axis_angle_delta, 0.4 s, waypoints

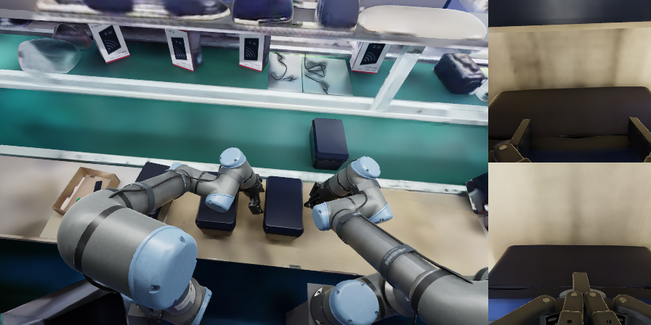R 345 -217 105, 0 37 -93, -100 2 0, 0. L 346 -38 88, 0 -37 -93, 100 -1 0, 88. Camera -117 6 1022, 57 4 -82, 9 -100 2

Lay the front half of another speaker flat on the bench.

right position: 0.0 0.6 -0.1; rotation: -0.24 0.80 -0.56 0.1
left position: 0.0 -0.5 0.1; rotation: 0.46 -0.42 -0.78 0.1
